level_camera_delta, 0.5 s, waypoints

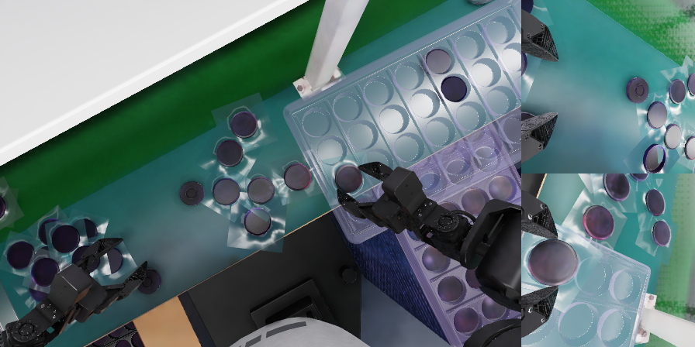R 191 754 38, -44 80 41, 69 0 73, 63. L -281 750 -119, 38 82 43, 75 0 -66, 66. Camera 794, -1 100 7, 100 1 0

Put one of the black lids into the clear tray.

R499507499484499483489 L501501500500500500501
